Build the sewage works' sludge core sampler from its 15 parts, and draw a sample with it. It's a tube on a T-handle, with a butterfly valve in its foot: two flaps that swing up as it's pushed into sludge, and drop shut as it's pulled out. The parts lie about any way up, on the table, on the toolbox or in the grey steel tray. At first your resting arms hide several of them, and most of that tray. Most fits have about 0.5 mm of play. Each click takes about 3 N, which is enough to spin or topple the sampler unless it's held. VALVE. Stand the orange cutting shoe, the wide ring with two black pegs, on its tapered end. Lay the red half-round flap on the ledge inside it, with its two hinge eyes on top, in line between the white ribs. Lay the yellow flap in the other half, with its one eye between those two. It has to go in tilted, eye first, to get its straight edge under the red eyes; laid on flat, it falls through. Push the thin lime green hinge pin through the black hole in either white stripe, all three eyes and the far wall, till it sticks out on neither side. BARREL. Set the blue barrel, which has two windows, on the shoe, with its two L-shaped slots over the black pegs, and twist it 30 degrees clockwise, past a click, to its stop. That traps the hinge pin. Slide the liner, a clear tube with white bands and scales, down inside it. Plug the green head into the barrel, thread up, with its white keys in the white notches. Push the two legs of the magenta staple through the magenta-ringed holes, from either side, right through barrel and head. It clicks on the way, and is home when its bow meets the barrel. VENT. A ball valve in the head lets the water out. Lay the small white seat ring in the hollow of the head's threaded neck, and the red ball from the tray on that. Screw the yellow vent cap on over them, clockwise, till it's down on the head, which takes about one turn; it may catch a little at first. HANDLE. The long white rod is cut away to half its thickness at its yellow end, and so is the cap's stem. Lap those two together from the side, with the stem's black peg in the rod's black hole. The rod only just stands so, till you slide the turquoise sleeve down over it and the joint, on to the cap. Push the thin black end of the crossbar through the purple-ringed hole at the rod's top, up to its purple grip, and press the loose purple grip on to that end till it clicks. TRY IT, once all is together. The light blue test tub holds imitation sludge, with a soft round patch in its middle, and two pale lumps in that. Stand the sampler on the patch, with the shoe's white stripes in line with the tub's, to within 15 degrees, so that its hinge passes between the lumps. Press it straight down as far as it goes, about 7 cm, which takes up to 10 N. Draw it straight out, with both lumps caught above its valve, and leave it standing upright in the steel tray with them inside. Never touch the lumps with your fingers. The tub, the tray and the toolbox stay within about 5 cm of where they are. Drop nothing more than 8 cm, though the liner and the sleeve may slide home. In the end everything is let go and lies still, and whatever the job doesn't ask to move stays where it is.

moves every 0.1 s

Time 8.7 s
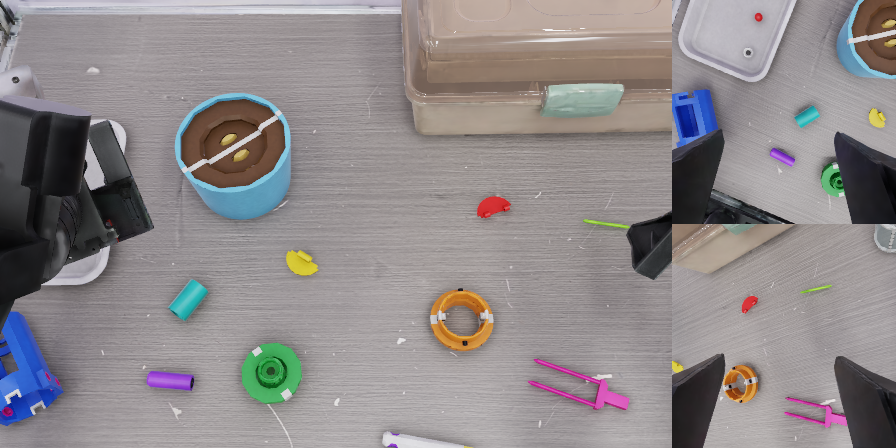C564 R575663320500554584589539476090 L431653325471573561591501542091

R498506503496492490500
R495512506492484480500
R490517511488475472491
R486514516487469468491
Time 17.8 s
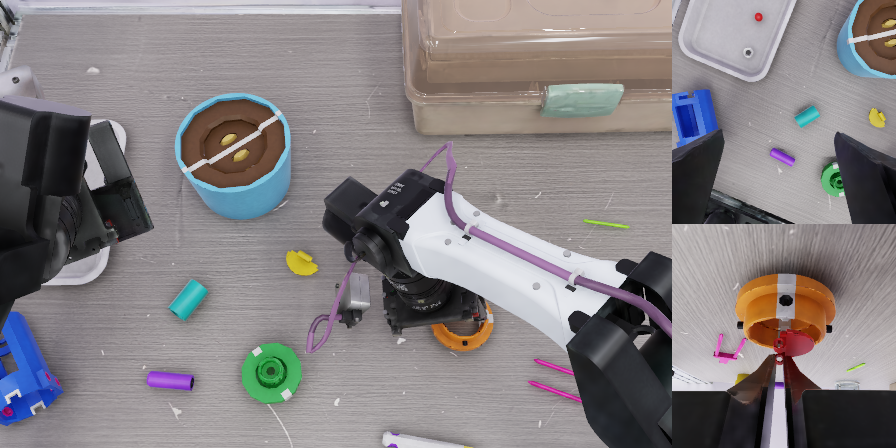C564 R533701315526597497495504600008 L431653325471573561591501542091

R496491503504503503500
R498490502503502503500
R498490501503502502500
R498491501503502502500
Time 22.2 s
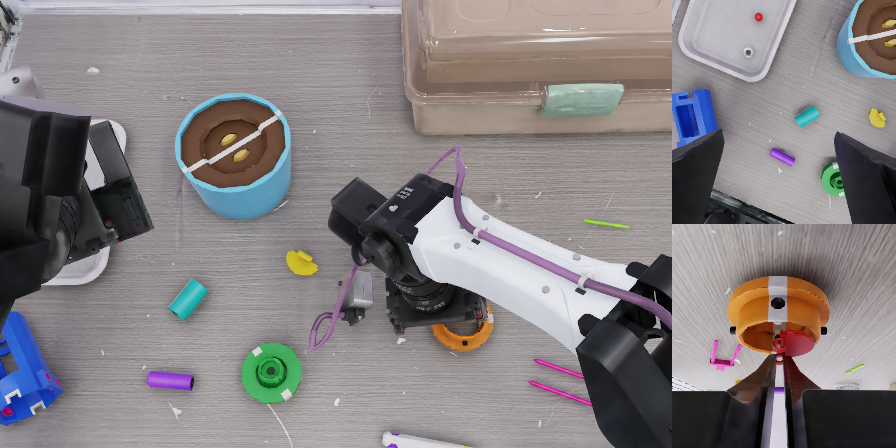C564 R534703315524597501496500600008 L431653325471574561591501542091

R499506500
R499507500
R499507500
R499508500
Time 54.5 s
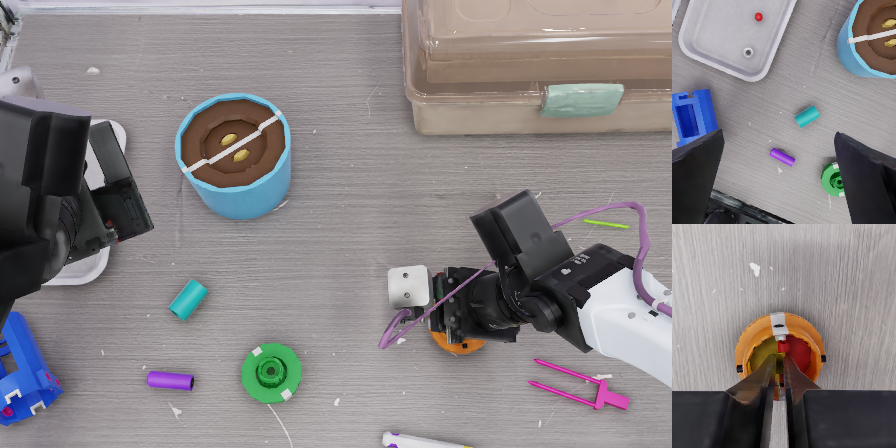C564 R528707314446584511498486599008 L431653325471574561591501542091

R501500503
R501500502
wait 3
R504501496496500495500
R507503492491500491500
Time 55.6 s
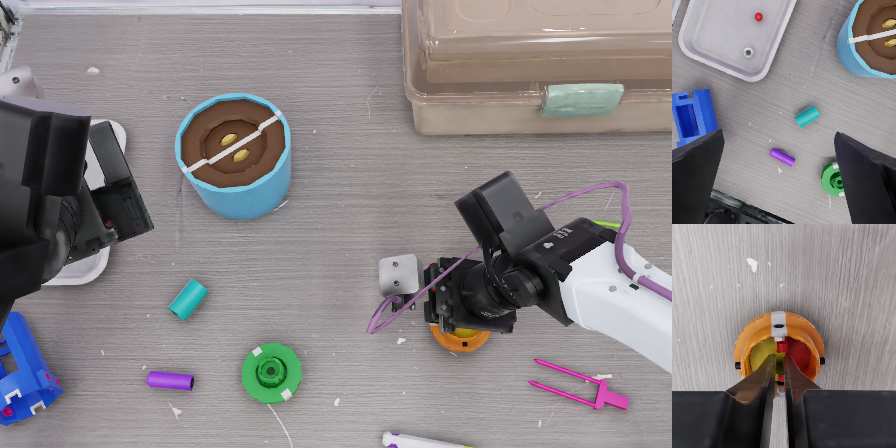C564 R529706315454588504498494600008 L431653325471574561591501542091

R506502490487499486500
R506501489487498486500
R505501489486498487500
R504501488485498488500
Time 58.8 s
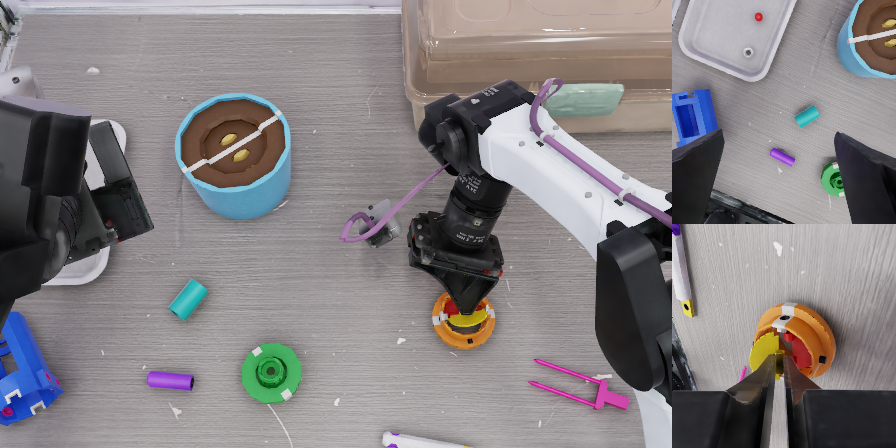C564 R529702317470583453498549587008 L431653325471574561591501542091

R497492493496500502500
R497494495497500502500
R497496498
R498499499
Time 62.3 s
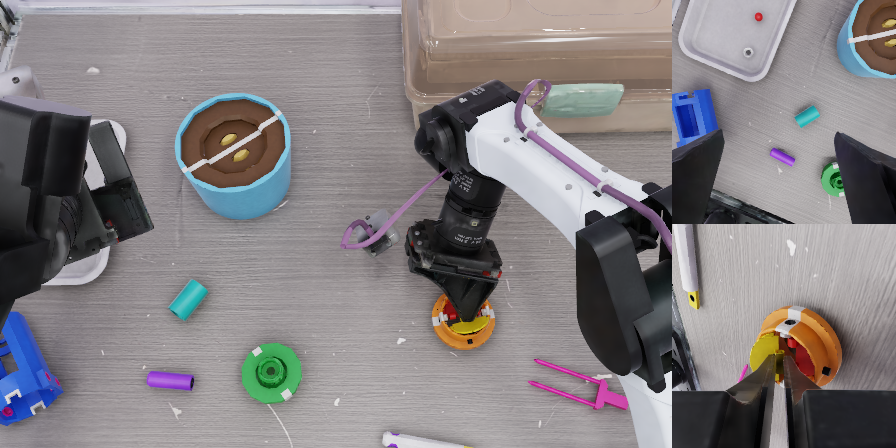C564 R530704315473579444492556583008 L431653325471574561591501542091

R499502502
R499502502
R499502502
R499502502
R499502502
R499502501
R499502501
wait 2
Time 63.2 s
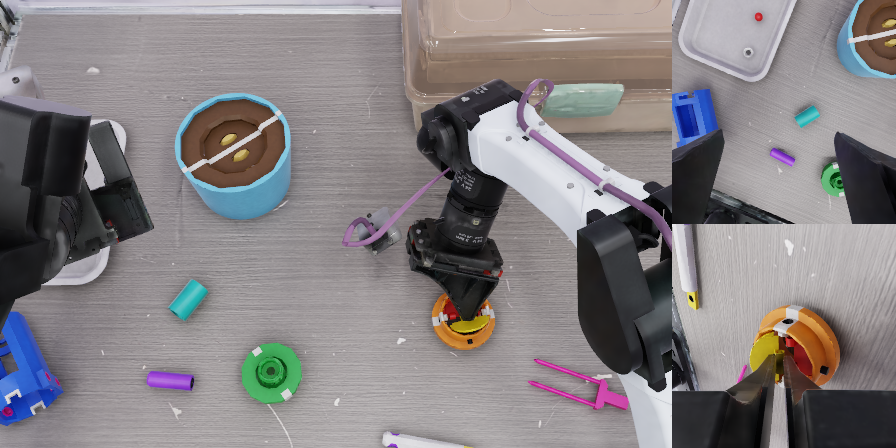C564 R530704316472578444492556583008 L431653325471574561591501542091

hold
hold
hold
hold
hold
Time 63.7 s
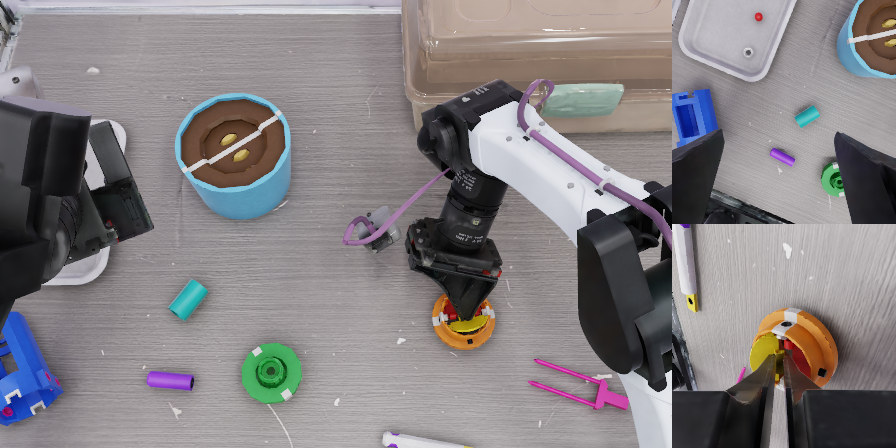C564 R529704316471578445491555583008 L431653325471574561591501542091

hold
R501498499
R501498499
R501498499
R501500499
R501501499
R500503500
R499505502501499499500
R499507503504499500500
R498509505508500500500
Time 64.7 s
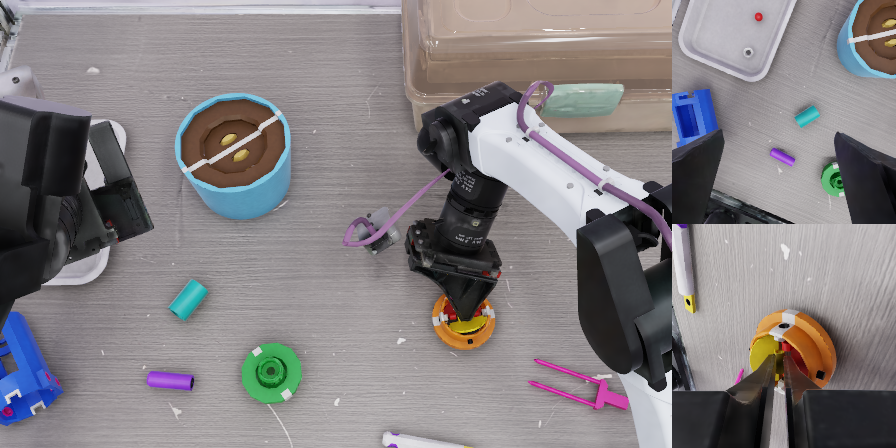C564 R529706316471578445491555583008 L431653325471574561591501542091

R497509506511500501500
R497504507515500501500
R496502509517499501500
R496502509519499501500
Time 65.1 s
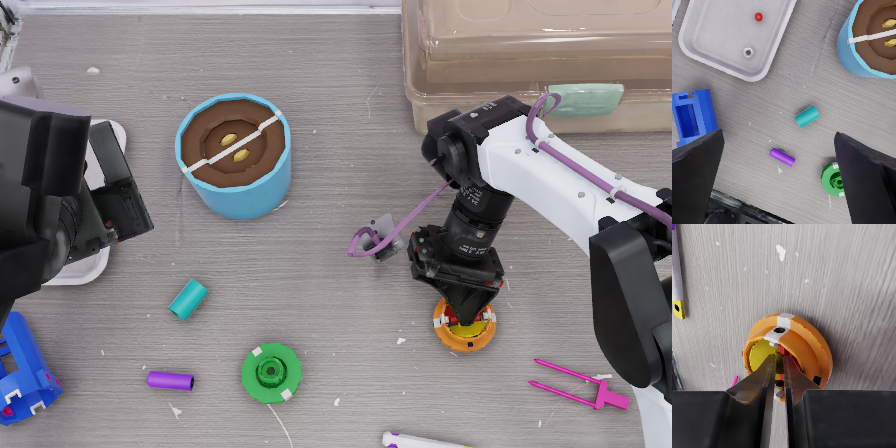C564 R530707315468581451491549587008 L431653325471574561591501542091

R496502510519499500500
R496503511519499500500
R496503511519499500500
R497503511519500500500
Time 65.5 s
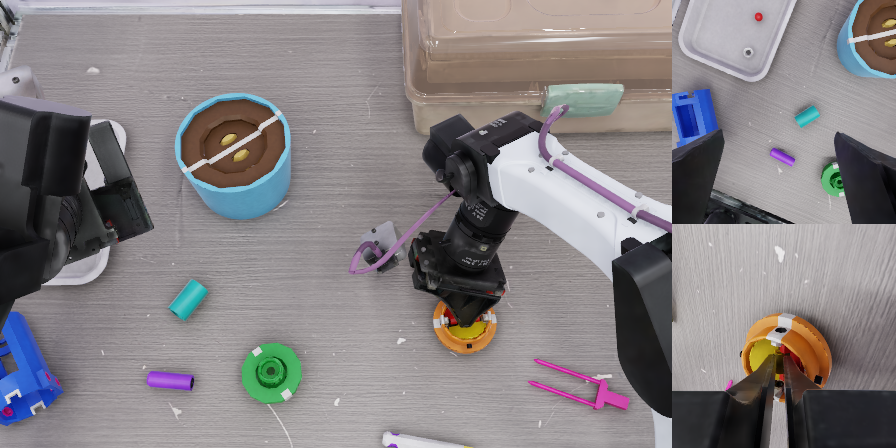C564 R530707314467586461490538592008 L431653325471574561591501542091

R497503511519500500500
R497503511519500500500
R497503511519500499500
R497503512519501500500
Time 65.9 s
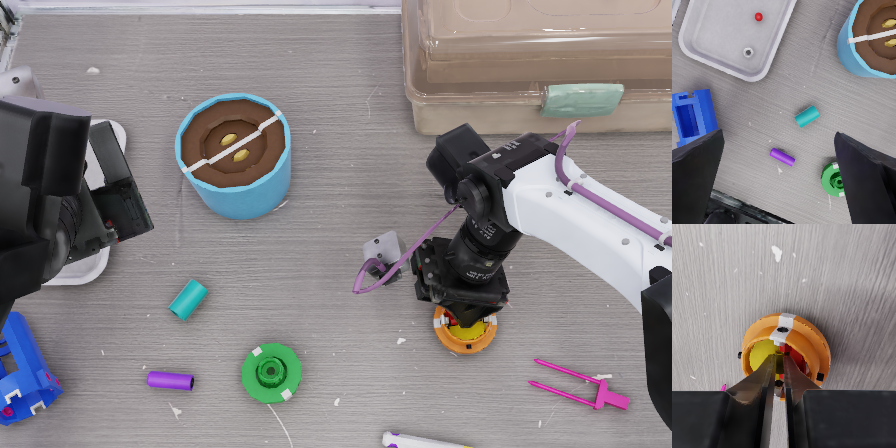C564 R530707314466589471489526596008 L431653325471574561591501542091

R497503512519501500500
R497503512519501500500
R497503512519501499500
R497503513519501499500
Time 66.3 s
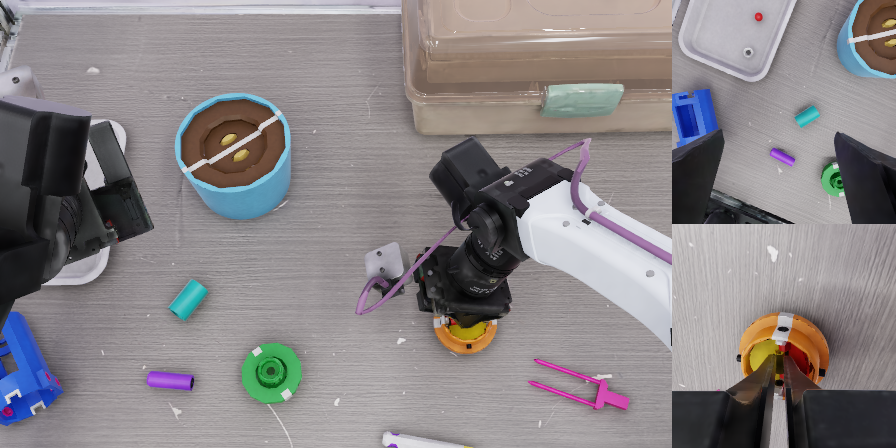C564 R530707314464592483488514598008 L431653325471574561591501542091

R497503513519502500500
R497503513519502500500
R498504509517502500500
R500505505515501499500
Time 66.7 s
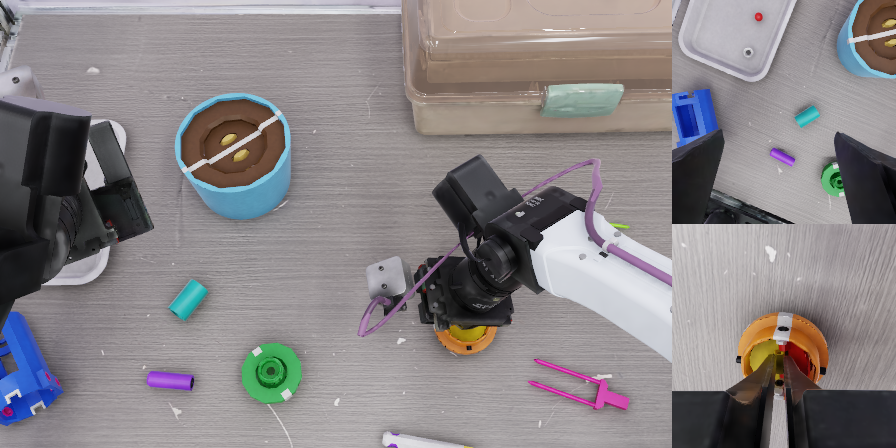C564 R530706313463593494488502599008 L431653325471574561591501542091

R500505506512501499500
R500505507509502498500
R500506507506502498500
R500505507505502498500
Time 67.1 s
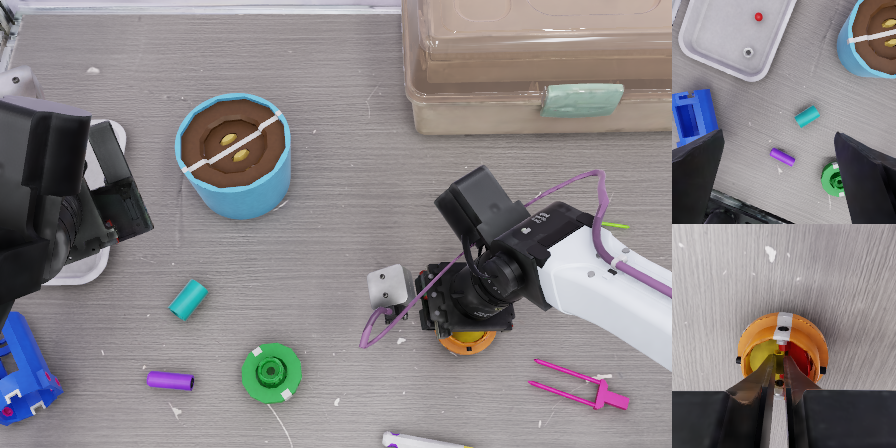C564 R530706313463593498487497599008 L431653325471574561591501542091

R500505507505502498500
R500505507505502498500
R500505507505502498500
R500505507505502498500
R500505507505502498500
R500505507505502498500
R500505507505502498500
R499505507505502498500
R500505507505502498500
R502505502499502496500
R504506497493502494500
R504505497489502493500
R504504497486503493500
R505503496485503493500
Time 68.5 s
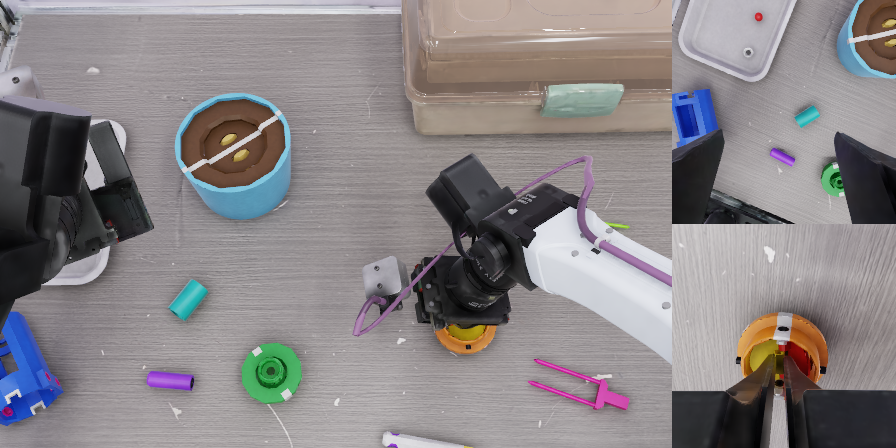C564 R529707314466594490488506599008 L431653325471574561591501542091

R505502495485503494500
R505501495485503494500
R505501495485503494500
R504500495485502494500
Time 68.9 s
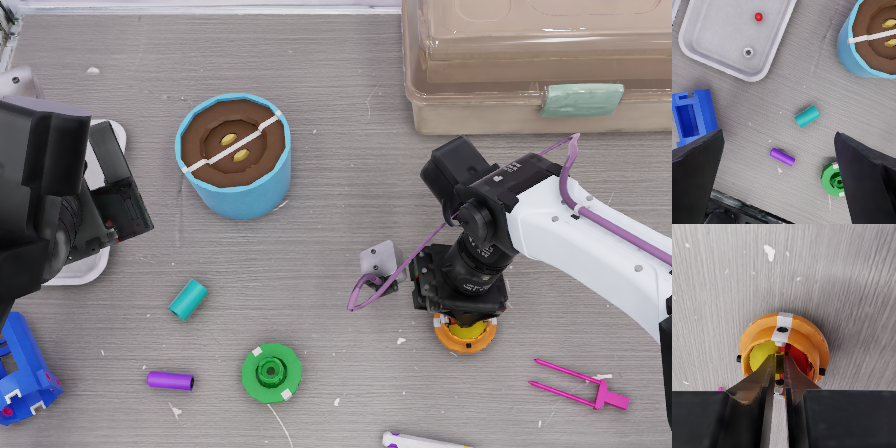C564 R530707314469593479491519598008 L431653325471574561591501542091

R504499495485502494500
R504499494485502494500
R504498494485501494500
R504498494484501495500
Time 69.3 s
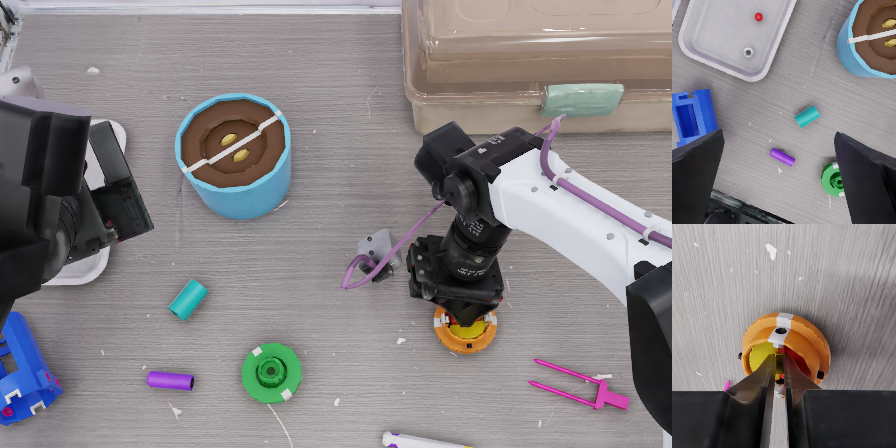C564 R530707314472590467493532595008 L431653325471574561591501542091

R504497494484501495500
R504496494484501495500
R504495494485501495500
R504495494485501494500
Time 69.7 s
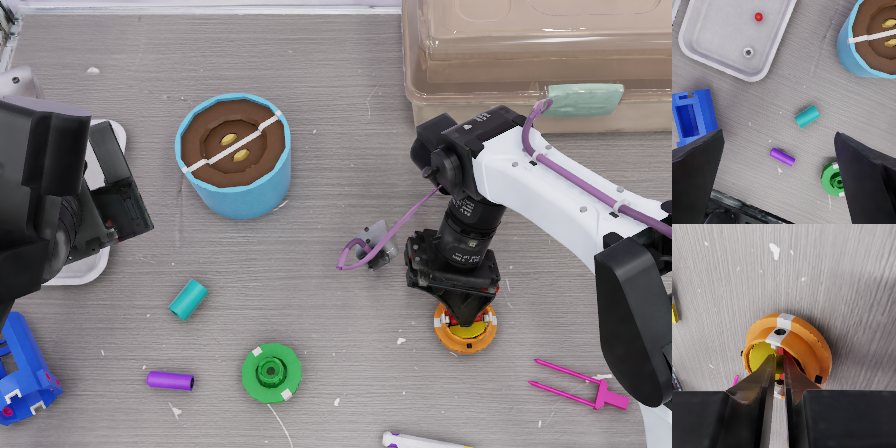C564 R529707315474586456496545589008 L431653325471574561591501542091

R504494494485501495500
R504493495484501495500
R504492495484502495500
R503493496485502495500
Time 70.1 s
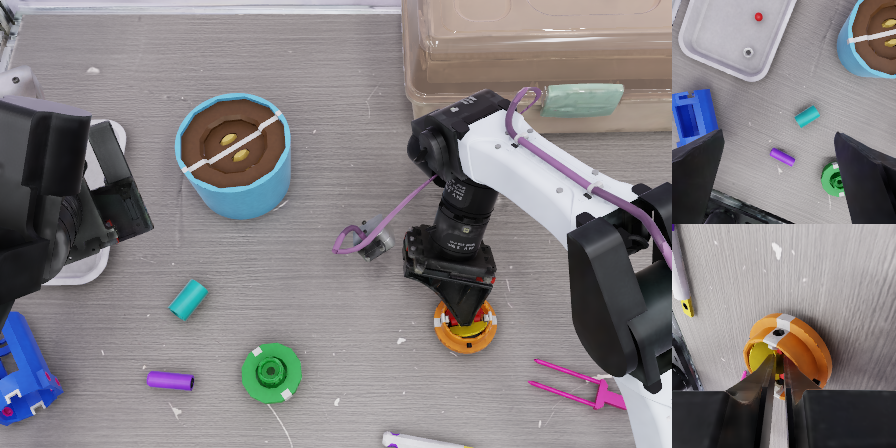C564 R529707315476580445499557582008 L431653325471574561591501542091

R502494498487501496500
R502493499491501497500
R502493499495500498500
R502491499
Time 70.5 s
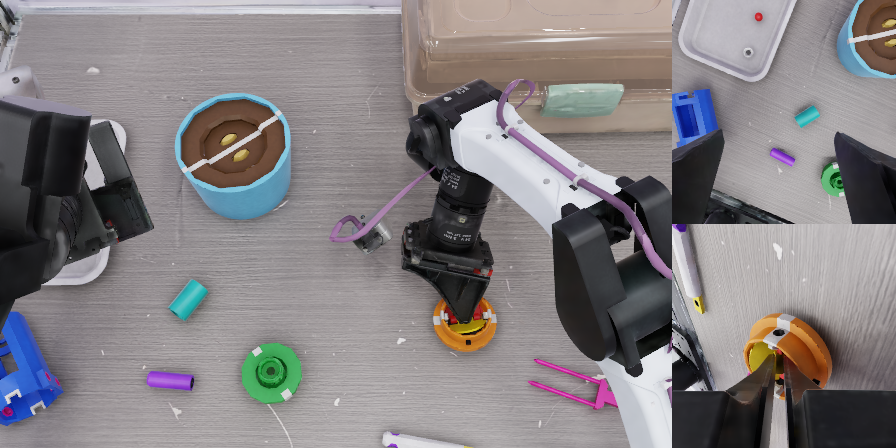C564 R529706315477576440500562578008 L431653325471574561591501542091

R502488500
R502484500
R502480500
R502480500
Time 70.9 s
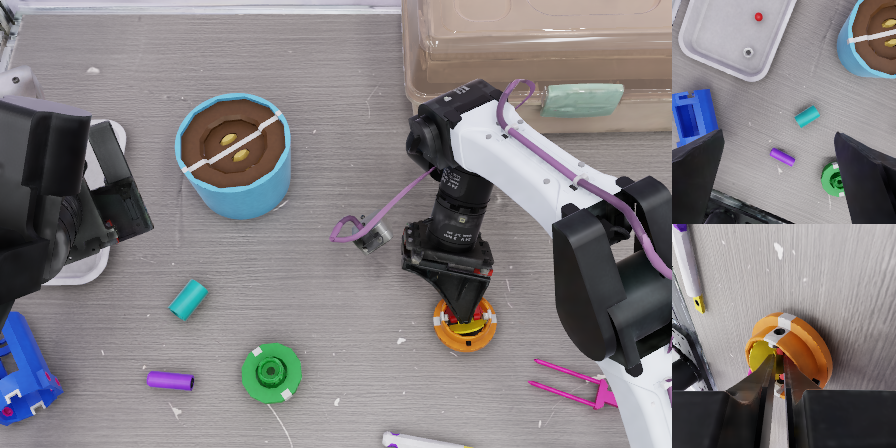C564 R529706315477576439500562578008 L431653325471574561591501542091

R502481500
R501481500
R501481500
R501481500
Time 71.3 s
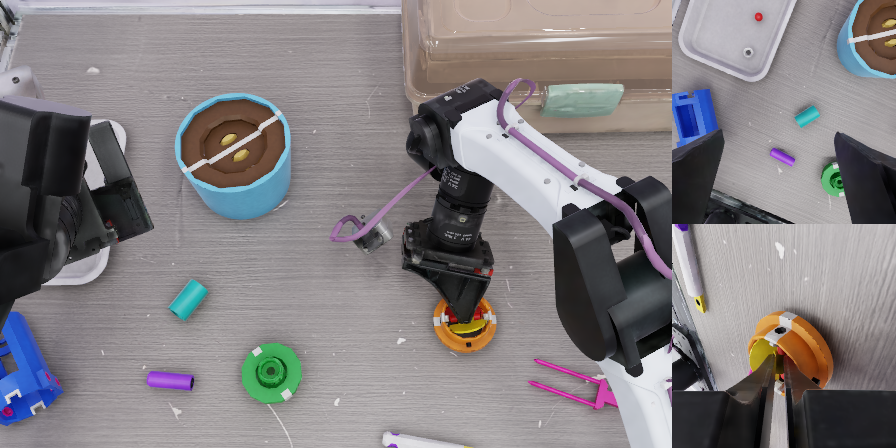C564 R529705316477576440500562578008 L431653325471574561591501542091

R501482500
R502485498
R503490495496500497500
R504494493494500496500
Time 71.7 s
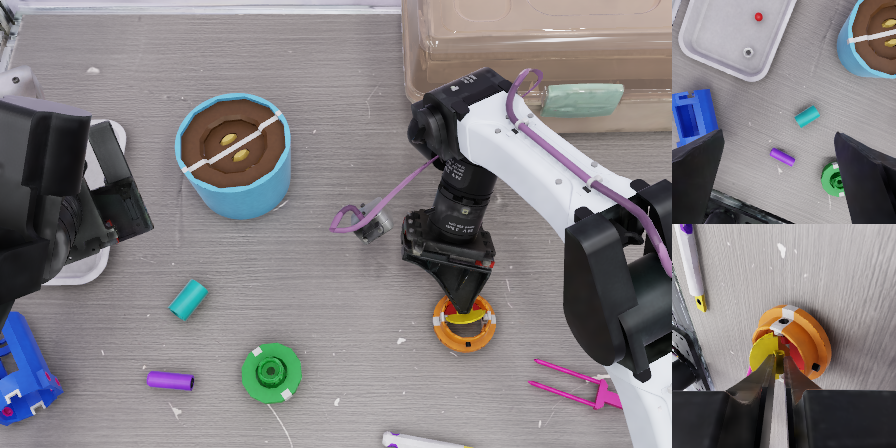C564 R529702317475578443499558581008 L431653325471574561591501542091

R505496492493499496500
R505496492493499496500
R504496493494499496500
R504496493494499496500
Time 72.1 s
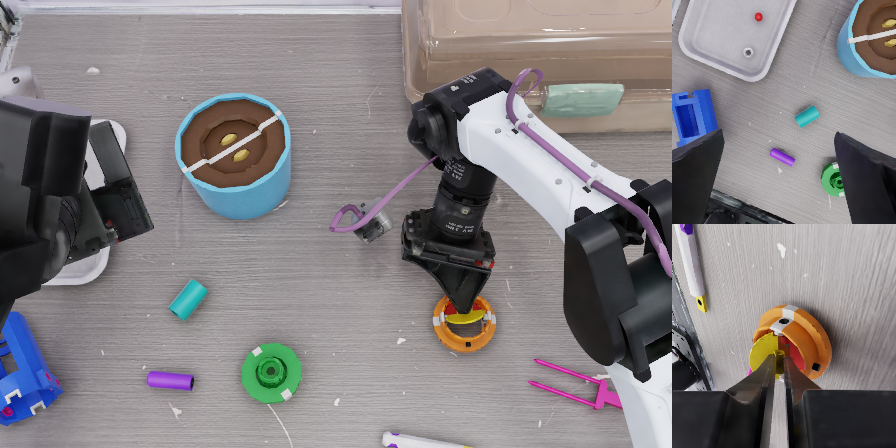C564 R529702317475578443500559581008 L431653325471574561591501542091

R505496493494499497500
R504496493494499497500
R504496493494499497500
R504496493494499497500
R504496493494499497500
R503500494497503498500
R501503496499507499500
R503503494499508499500
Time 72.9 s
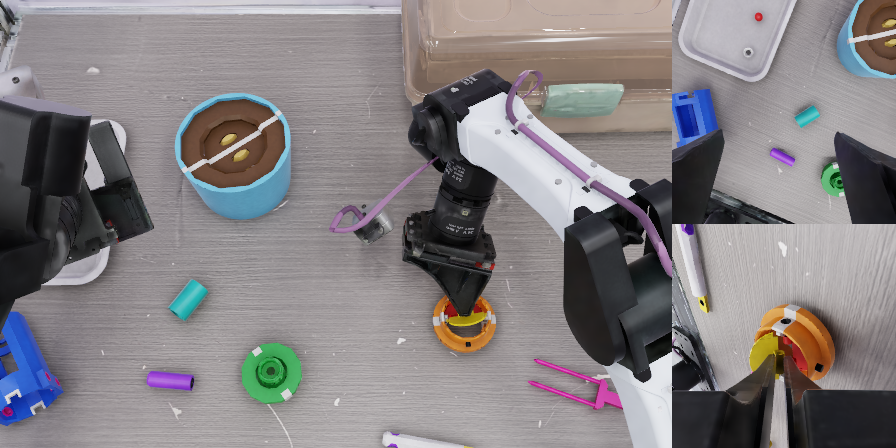C564 R529703316476577442503561579008 L431653325471574561591501542091

R504503494500509499500
R499500501503507502500
R494500507506505504500
R491502510507503506500
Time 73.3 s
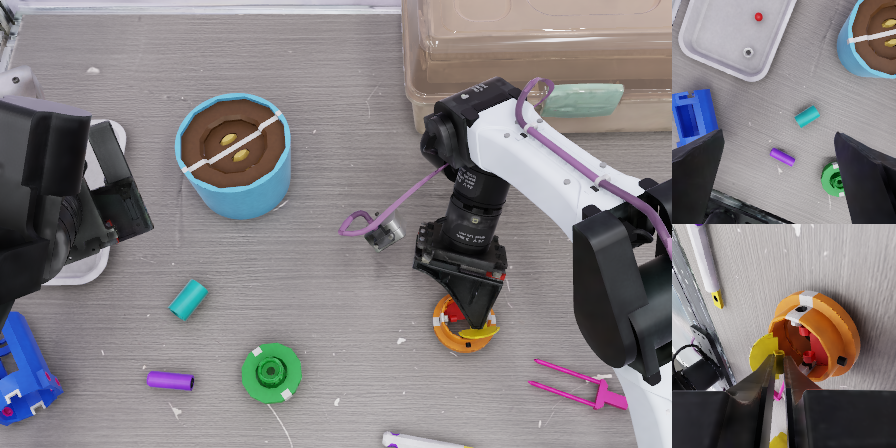C564 R532702313476576440510564576008 L431653325471574561591501542091

R490504509507502506500
R490505509507502506500
R490504510507502506500
R489505512507501506500
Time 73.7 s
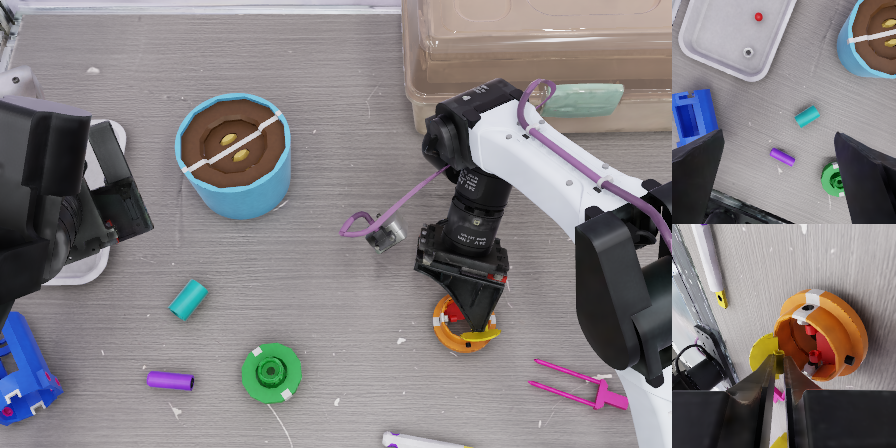C564 R532701311475575439511564576008 L431653325471574561591501542091

R489507513508501506500
R491509513507501505500
R492510514507500505500
R492510514507500504500
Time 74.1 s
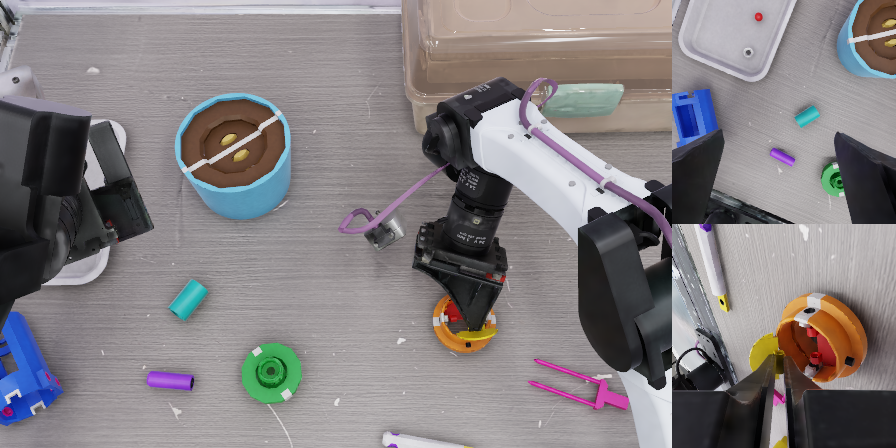C564 R531701312473576440510564576008 L431653325471574561591501542091

R493509513507500504500
R495507511506500503500
R497505508504500502500
R498503504
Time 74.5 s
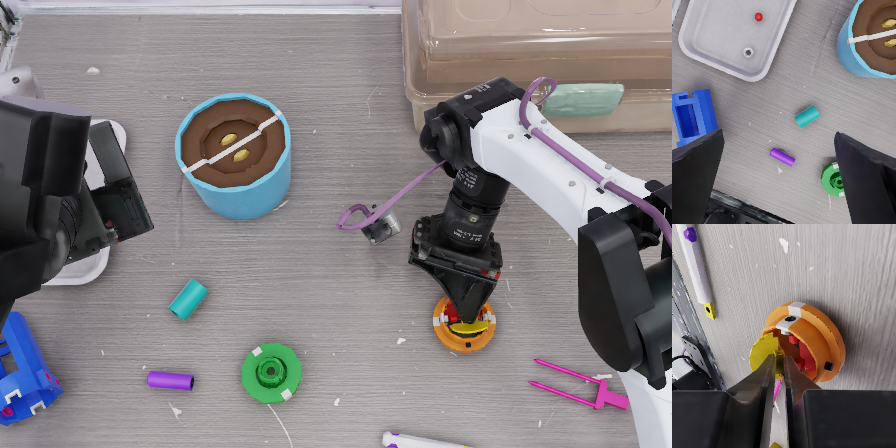C564 R530703315471578444509560580008 L431653325471574561591501542091

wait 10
R501500498
R501500498500499500500
R501500498
R501500498
